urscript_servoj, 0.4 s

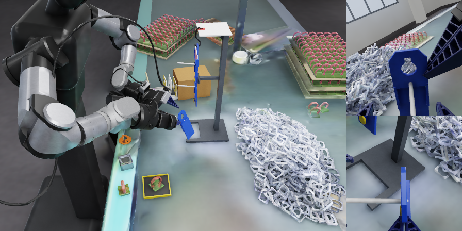R joints -36 -80 58 -127 -10 23 -42, 420 -139 204, 66 56 -50, 72 -67 20, 4. L joints -52 37 -95 -103 -67 59 -9, 396 -77 205, 75 -66 3, -61 -71 -35, 60. Camera 384 -1032 962, 1 78 -63, 100 -2 -1
servoj([-0.6363, -1.3944, 1.0050, -2.2214, -0.1695, 0.3933, -0.7271]) # right
rq_move(246) # right
servoj([-0.9008, 0.6387, -1.6555, -1.8024, -1.1711, 1.0357, -0.1630]) # left
rq_move(108) # left

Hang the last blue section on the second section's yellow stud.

servoj([-0.5391, -1.4072, 0.9237, -2.2352, -0.1090, 0.3165, -0.6665]) # right
rq_move(255) # right
rq_move(106) # left
